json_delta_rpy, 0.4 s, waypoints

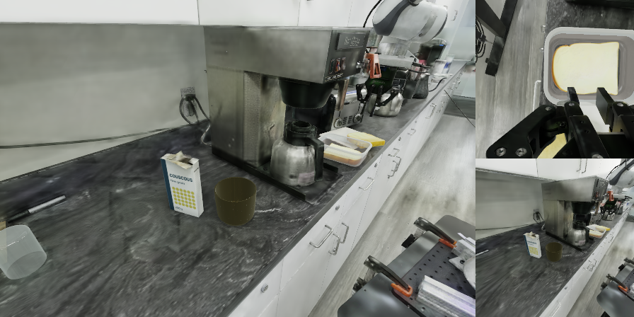R 483 -175 183, -2 28 -96, 95 31 7, 26. Camera 53 634 438, 75 -46 -48, -53 -85 -1

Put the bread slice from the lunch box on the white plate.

{"arm": {"position": {"x": -58.6, "y": 14.5, "z": -142.7}, "rotation": {"roll": -6.2, "pitch": -2.2, "yaw": -1.7}, "grip": 0.29}}
